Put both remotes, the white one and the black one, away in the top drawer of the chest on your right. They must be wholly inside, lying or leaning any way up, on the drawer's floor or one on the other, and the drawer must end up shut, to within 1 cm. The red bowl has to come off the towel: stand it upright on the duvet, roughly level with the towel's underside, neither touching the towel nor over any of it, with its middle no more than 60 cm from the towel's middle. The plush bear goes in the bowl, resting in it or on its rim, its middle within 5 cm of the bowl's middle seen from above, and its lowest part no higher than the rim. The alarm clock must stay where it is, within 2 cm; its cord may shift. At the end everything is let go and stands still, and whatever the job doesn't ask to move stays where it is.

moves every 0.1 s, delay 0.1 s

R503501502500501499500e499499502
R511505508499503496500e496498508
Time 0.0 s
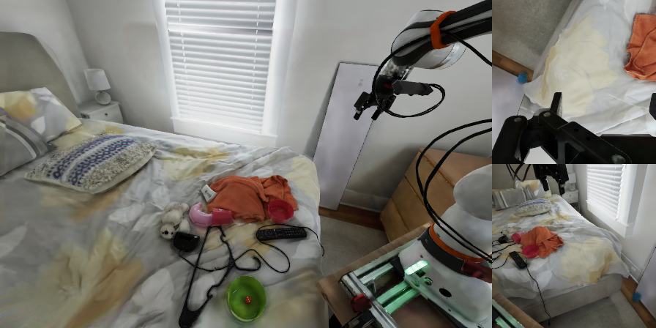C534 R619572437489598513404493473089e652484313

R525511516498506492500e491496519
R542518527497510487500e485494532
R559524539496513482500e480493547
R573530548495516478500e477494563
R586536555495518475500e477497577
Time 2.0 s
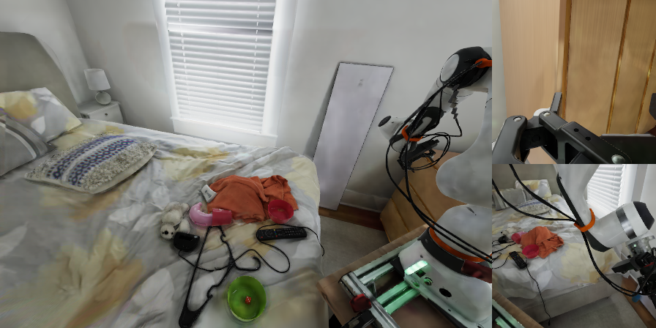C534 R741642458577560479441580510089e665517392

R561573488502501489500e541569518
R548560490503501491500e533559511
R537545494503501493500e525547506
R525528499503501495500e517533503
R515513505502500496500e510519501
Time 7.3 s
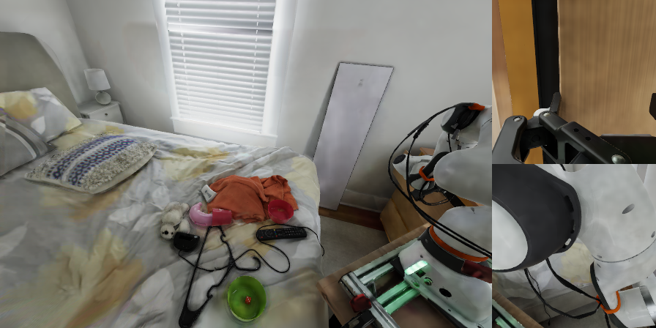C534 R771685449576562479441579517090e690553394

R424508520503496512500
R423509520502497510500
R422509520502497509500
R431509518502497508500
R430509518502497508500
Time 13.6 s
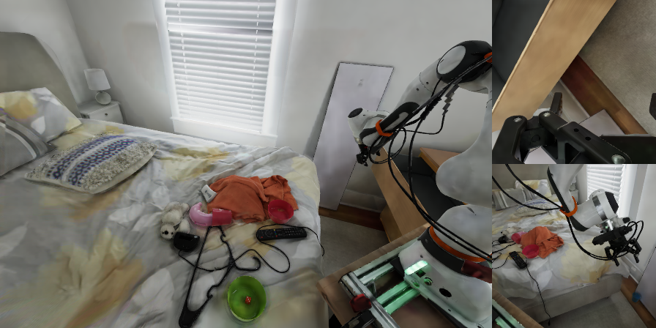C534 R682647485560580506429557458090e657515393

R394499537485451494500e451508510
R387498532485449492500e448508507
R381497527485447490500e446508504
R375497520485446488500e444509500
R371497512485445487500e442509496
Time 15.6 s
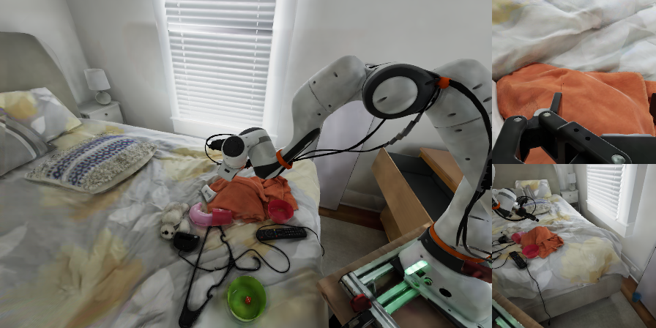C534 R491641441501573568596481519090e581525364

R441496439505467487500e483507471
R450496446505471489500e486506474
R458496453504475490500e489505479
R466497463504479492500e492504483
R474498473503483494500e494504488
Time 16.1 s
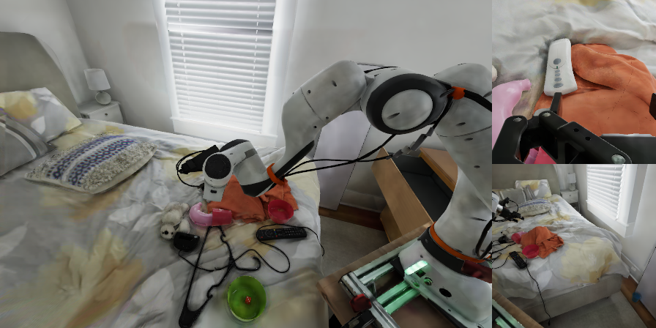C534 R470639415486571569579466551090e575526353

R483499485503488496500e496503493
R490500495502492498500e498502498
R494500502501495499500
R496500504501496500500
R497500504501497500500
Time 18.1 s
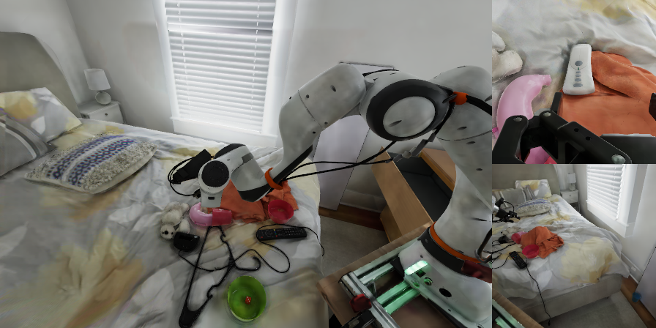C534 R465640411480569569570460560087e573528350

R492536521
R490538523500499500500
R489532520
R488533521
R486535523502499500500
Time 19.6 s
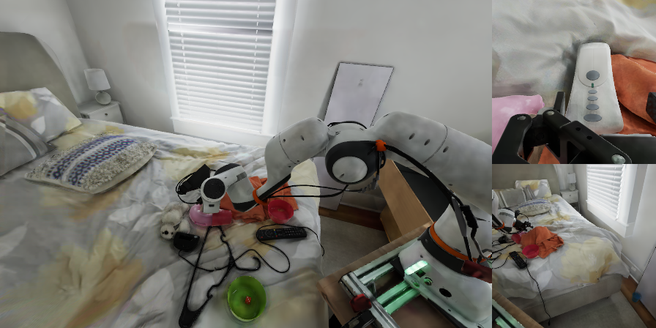C534 R459669432480568570568458560085e568563360

R492511506
R493510505
R494509505
R495507503
R496506502
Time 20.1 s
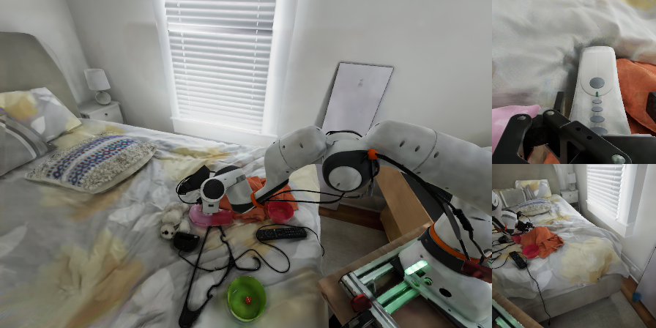C534 R458672435480568570568458560085e569570361

R497504500498502500491
R497503498498502500491
R498502497498502500492
R499502497
R499502497
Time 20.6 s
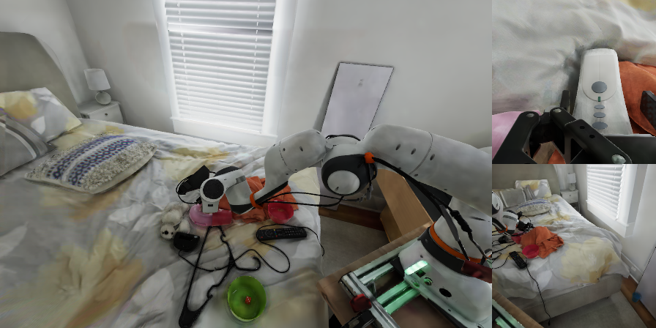C534 R457673436479568570568459561075e569573362

R500502497
R500501497
hold
hold
hold
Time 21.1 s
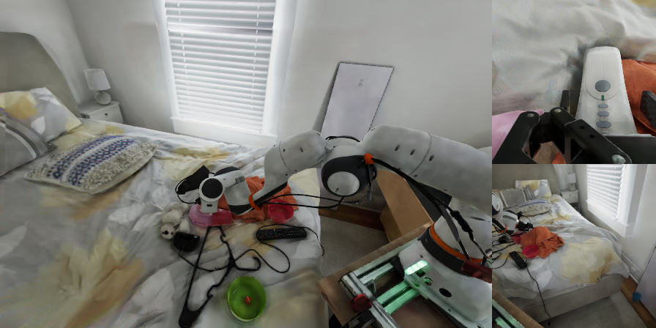C534 R457674435480569569569460560075e569574362

R501500500500500499460
R500500500500500500460
R500500500500500500460
R500500500500500500460
R500500500500500500460
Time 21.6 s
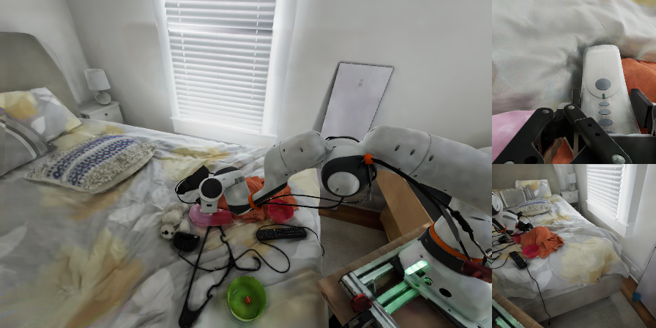C534 R457674435481570569569460560056e569574361

R500500500500500500460
R500500500500500500460
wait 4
R499496500
R499492501
R498483500
R498474500
R501458499
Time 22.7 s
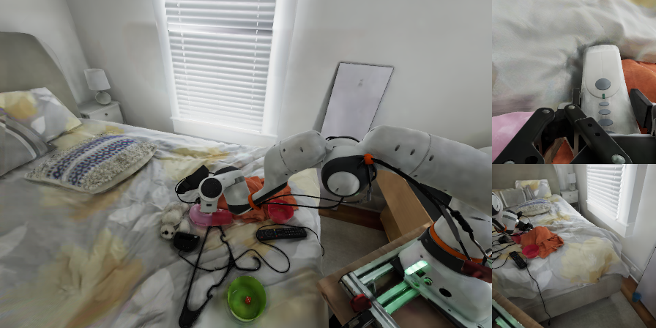C534 R456673436480570569569460560055e569572361

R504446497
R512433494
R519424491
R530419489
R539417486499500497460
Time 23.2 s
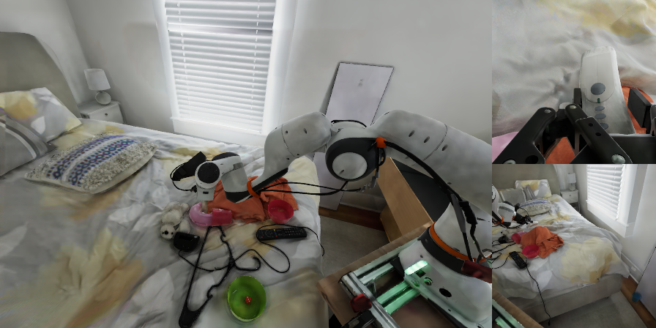C534 R453654437478568570570461560050e569559362

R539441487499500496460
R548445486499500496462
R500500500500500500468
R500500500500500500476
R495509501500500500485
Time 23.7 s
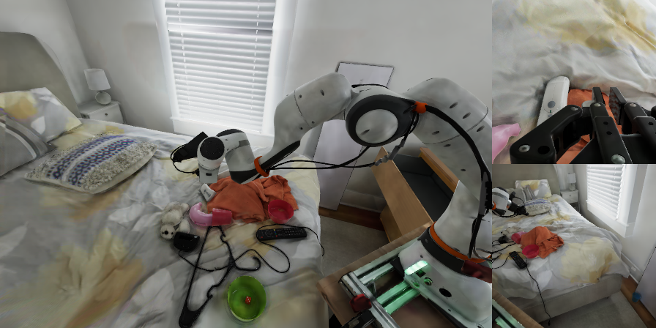C534 R458634435479569570570460560011e573537360

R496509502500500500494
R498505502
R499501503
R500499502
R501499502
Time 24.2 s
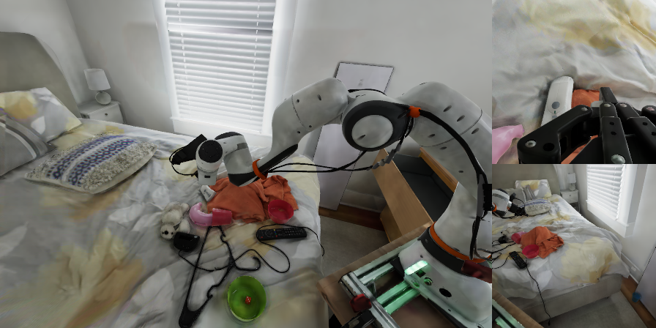C534 R457636435479569570570460560000e572540361

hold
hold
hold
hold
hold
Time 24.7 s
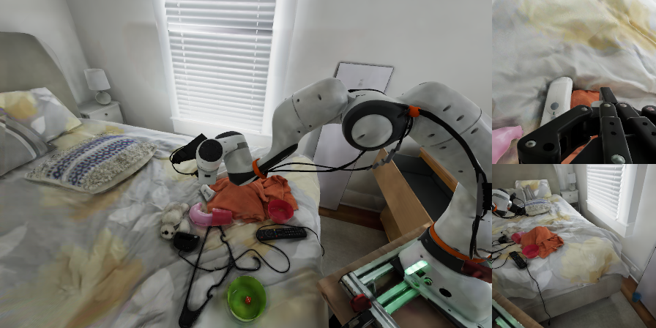C534 R457636436479569570570461560000e572540361

hold
R503511490501498500527
R507522480501497500527
R507524478501497500524
R508528473500497501540
R508526473500497502533
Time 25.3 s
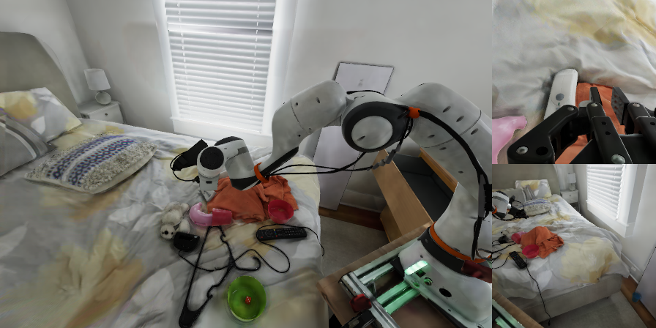C534 R458642431479569570567458561025e571540360

R509523476500497503525
R508515483500498503516
R508512487500499503534
R507510489500499503526
R507510489500499503525
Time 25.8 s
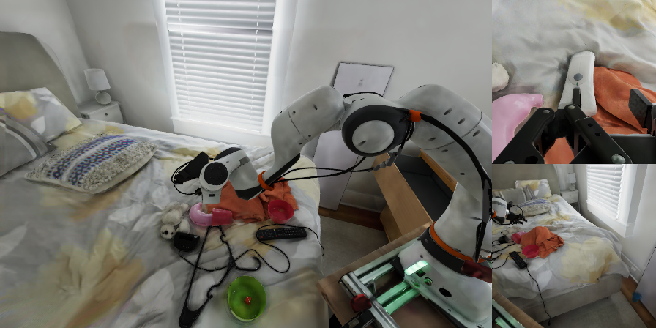C534 R460650424477569569565458564060e570541358

R507509489500499503516
R506508490500499503507
R505507491
R505506492
R505506492
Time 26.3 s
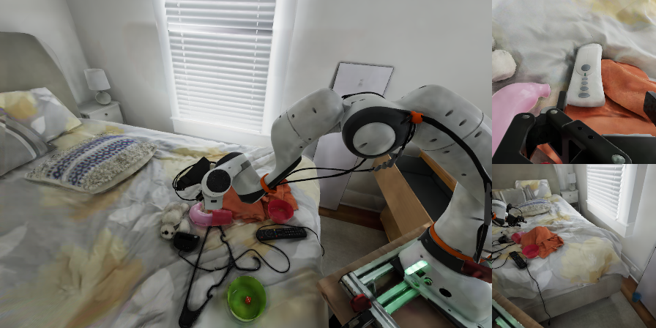C534 R461653421476568569564458564081e570541356

R505506493
R504504495
R504502497
R503500498
R503500499
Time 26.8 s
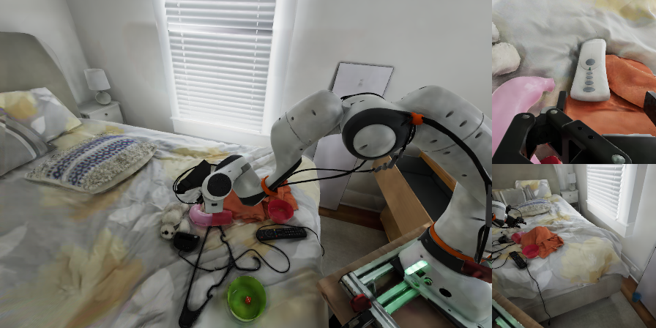C534 R461655419476568569564458565081e569541355

R503500499
R503500499
R503499499
R503498498
R502497498
R502496499
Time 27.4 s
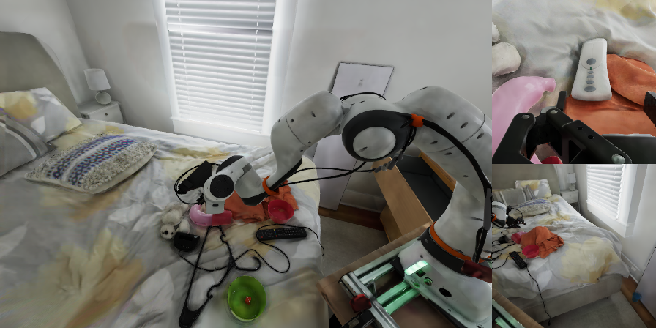C534 R462656419474568569565459565081e569541355

R501496500
R501496500
R501497500
hold
hold
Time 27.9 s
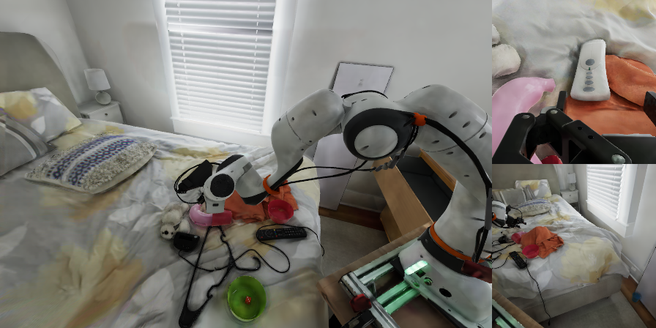C534 R462655419474568569565460564081e569540354

hold
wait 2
R497512510
R494524519500499499500
R491535528
R488534526
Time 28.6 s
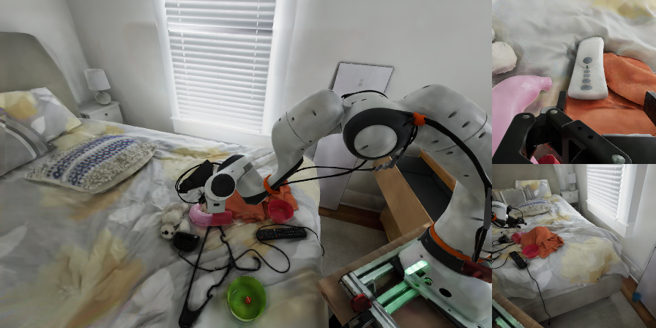C534 R463656420475568569565459564081e569541355

R483534526
R480531525
R478528524
R479528523
R481527520
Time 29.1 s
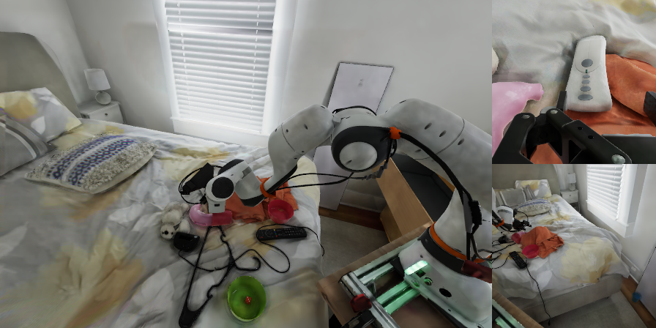C534 R462665429475567569564458564081e568552359

R483525517
R484523515
R485521514
R487517511
R489516510
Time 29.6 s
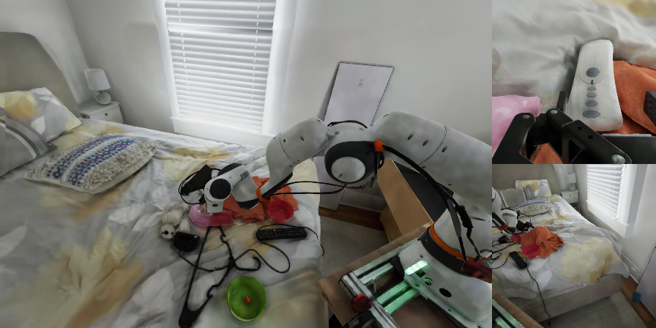C534 R459670434474567569564458564081e568563362

R490515509
R492513508
R493514509
R494514509
R494514509
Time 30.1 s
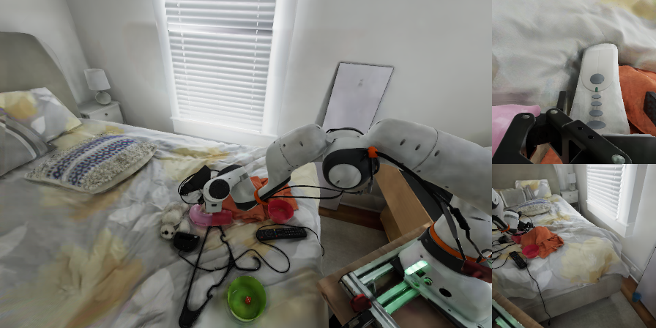C534 R457672436473567569564458565081e569568363

R495513508
R496512506
R497510505
R497509504
R498508504
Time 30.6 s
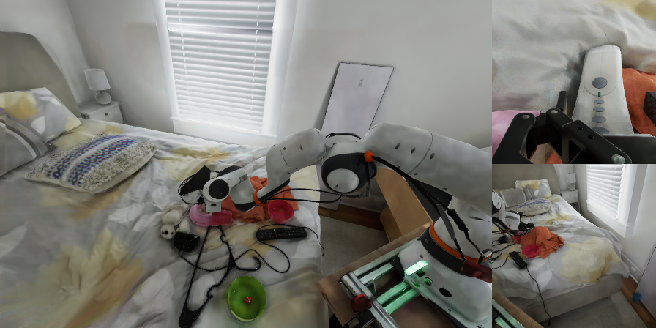C534 R456674437473567569564459565081e570573363

R498506504
R496500505
R494494505
R495493503
R496494502
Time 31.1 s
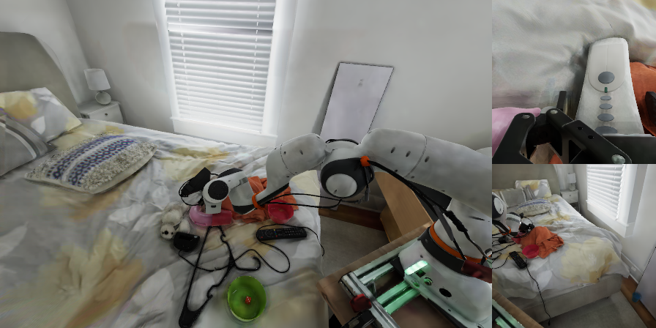C534 R456677438474569568564459565081e571577363

R498496500
R499498499
hold
hold
hold
R501500499500500500460
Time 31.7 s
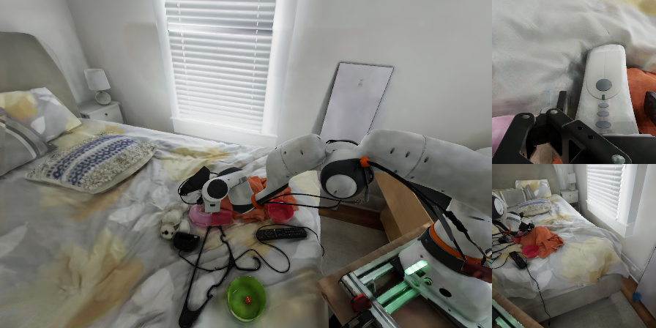C534 R455676438474568568564459565081e571578363

R501500499500500500460
R501500499500500500460
R501500499500500500460
R501500499500500500460
R501499499500500500460
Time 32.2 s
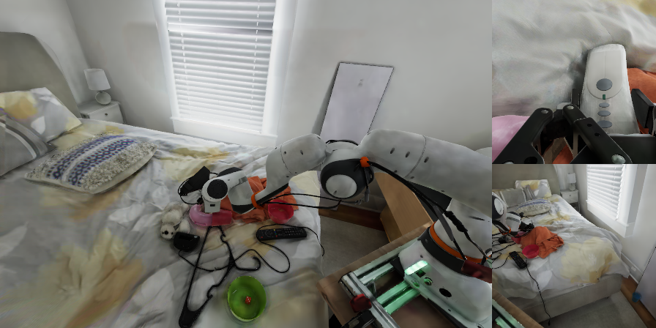C534 R455676438474568568564459565057e571578363

R501499499500500500460
R501499499500500500460
hold
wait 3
R500496500
R499492500
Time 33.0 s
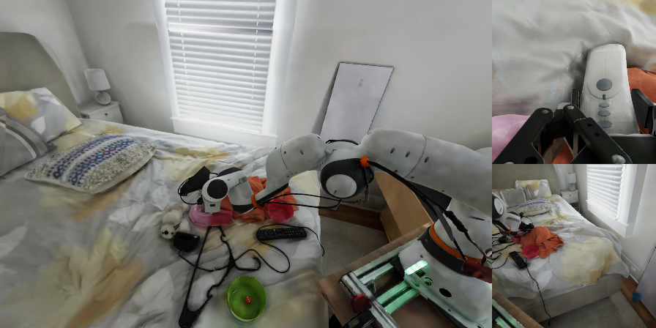C534 R455676438474568568564459565057e571577363

R499483501
R498474501
R499459501
R501447499
R507434498
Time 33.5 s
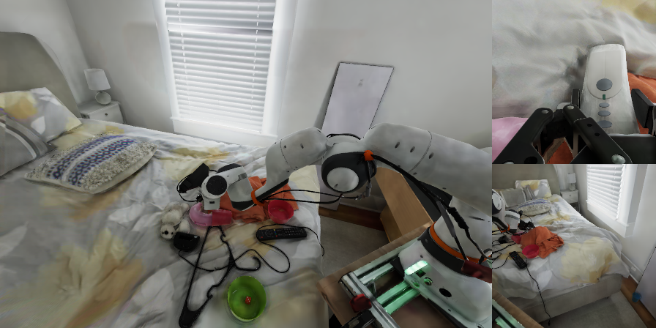C534 R455670438474568568564459565057e570570364

R512425496
R521419495
R529418493
R538421492
R544424491
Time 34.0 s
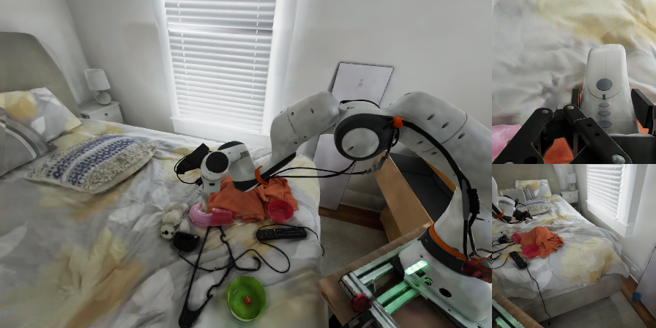C534 R457644437474568569564459565057e572545363

R536447492
R526468493
R514486495
R505496497
R498498500
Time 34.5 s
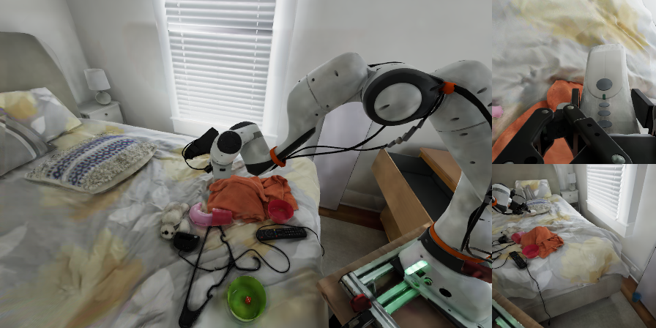C534 R468629435476569569564458564057e579525360

R494496502
R494495503
R495495503
R495496503
R496497502
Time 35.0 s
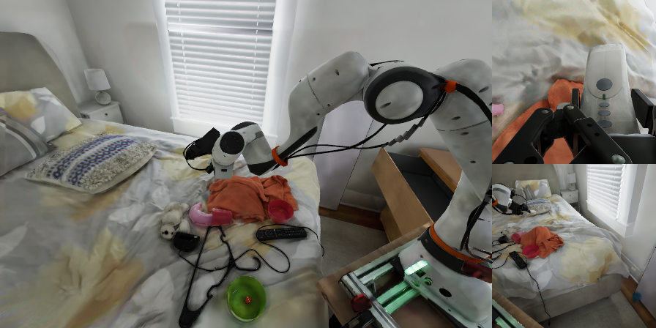C534 R468629435474568568564459565057e579524360

R496498501
R497500501
R497500500
R498501500
R498502500
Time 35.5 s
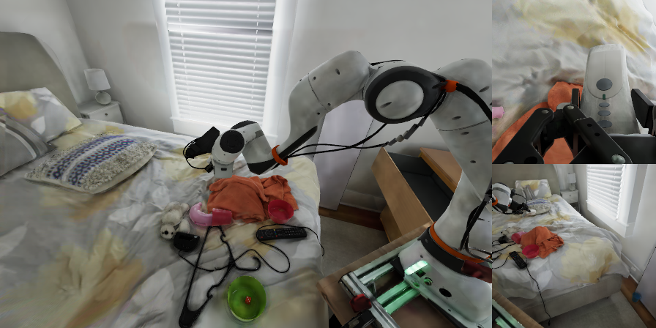C534 R468628435474568568564459565057e579524361

R498502500
R498502500
R498502500
R498502500
R499503500
R499503500
R499502500
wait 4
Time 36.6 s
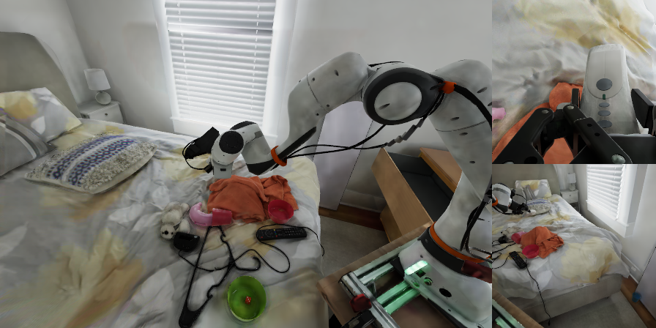C534 R467628435473568568564460565057e579524361

hold
R504500505500502500490e501499501
R514500518499506501490e503499506
R531500540498513502490e508499513
R552501564497522505490e513498522
R575502585495531507490e520497530
R598503600494539510490e526496536
R576502571494530508490e521495526
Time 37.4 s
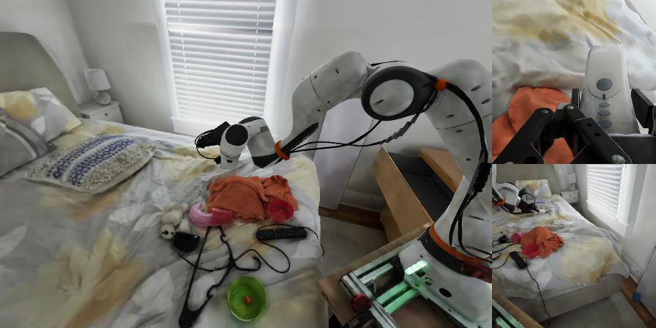C534 R483629455486568572579464550057e583525367

R592502574494534509490e525494528
R615502578494543512490e531493530
R592500557496535509490e525493521
R620500565496541511490e534491527
R650500566497551513490e544489529
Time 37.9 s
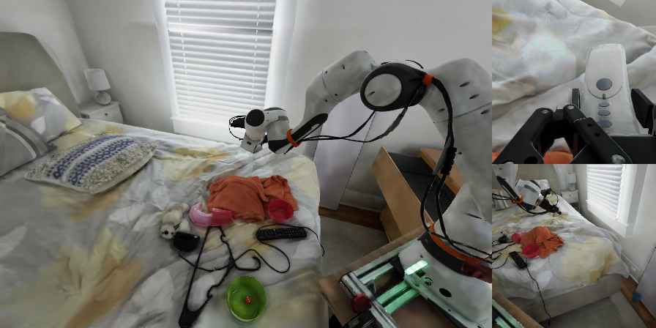C534 R517631485508572569596475515057e592525379

R620499546497541510490e535489521
R646499545498547512490e545488523
R599498521499533509490e531488512
R634500518499545511490e542487515
R671502510500557512490e554485516
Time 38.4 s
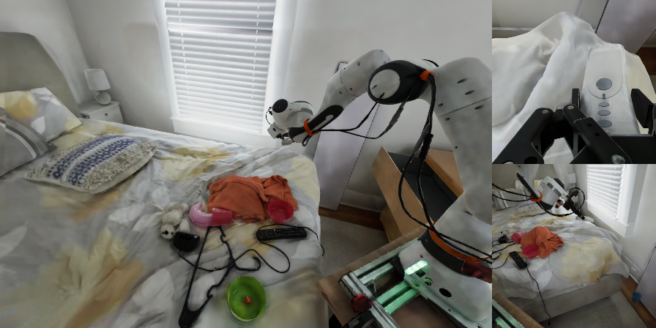C534 R566632509533575557592487463057e606524390

R639501502499546510490e545485511
R662502492501552511490e556484511
R606500483500537508490e538485503
R633501468501548510490e548483501
R658502450502560511490e559482499
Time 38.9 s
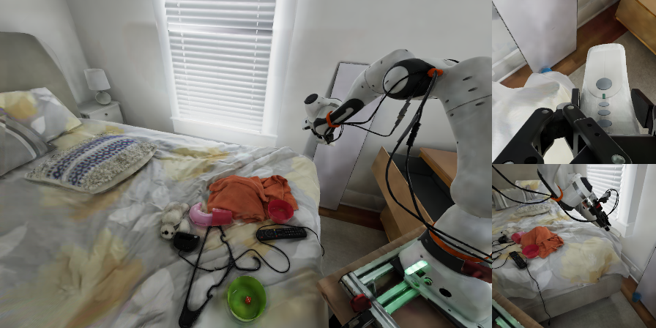C534 R628635516553580530551498414057e627523398

R624500454502548509490e548483496
R641500440503554508490e558482493
R644501420503561508490e562482488
R601500431502548507490e545483487
R607499418503552507490e551483483
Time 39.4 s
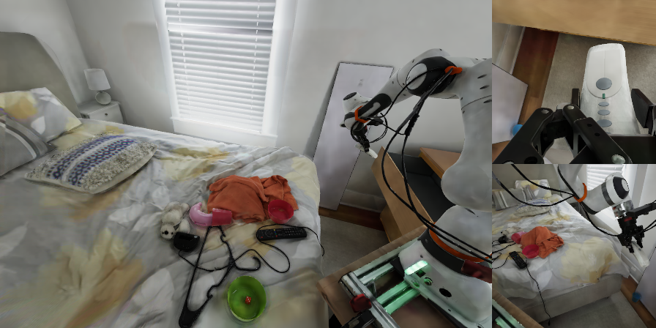C534 R686637499554584495484504401057e648522399

R605499403503558506490e553482477
R572497420502545505490e538483480
R576496410502548505490e543483475
R571496400501553505490e544483471
R570496387501560505490e547483466
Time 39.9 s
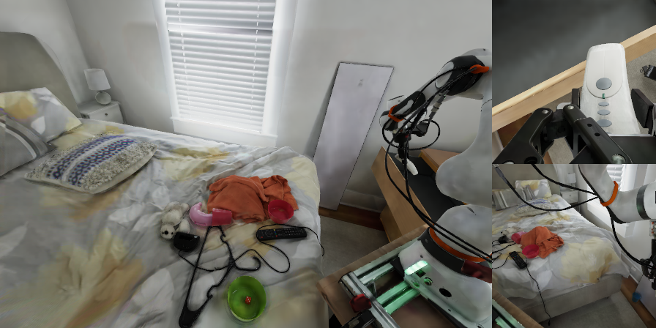C534 R726639471537587469429506430057e668520393

R566495384501560505490e548483461
R554494389501556504490e543483460
R536493401500550504490e534483462
R519492417500544504490e525484466
R506491434499536503490e517484471
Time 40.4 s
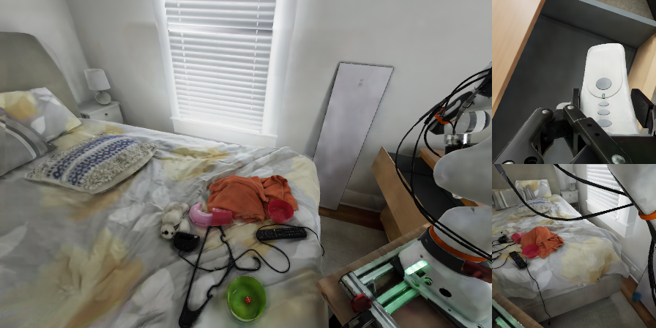C534 R756640430506589454400503493057e686519382

R497491450499528503490e510485476
R490491467499519502490e503486483
R485491482500512502490e498487488
R482491491500507502490
R481491494500505502490
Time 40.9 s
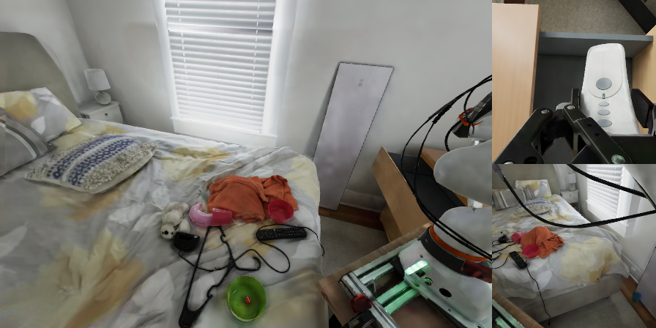C534 R762640415492588454402502520057e692518375

R482492494500504503490
R484492493500503503490
R485492492500503503490
R488492493500503502490
R491494495
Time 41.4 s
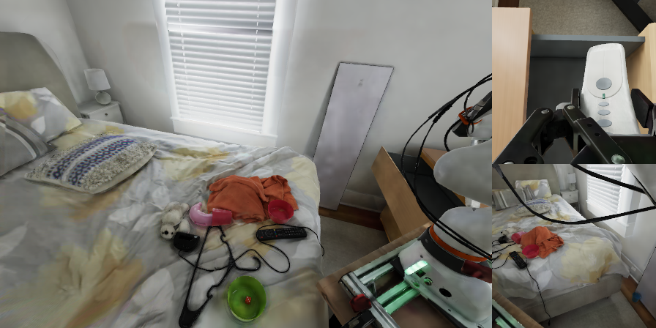C534 R758639415490588454403501523057e692517375

R495497497
R498500499
hold
R501503501
R502502502
